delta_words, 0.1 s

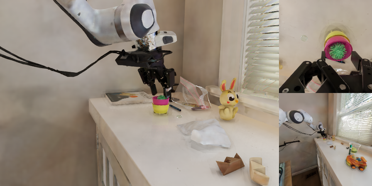R 74 167 811, 25 94 24, -71 1 71, 55. Camera 238, 0 20 98, 100 0 0

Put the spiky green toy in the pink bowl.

R left 11 up 35 near 10 tipaway 0 open 32
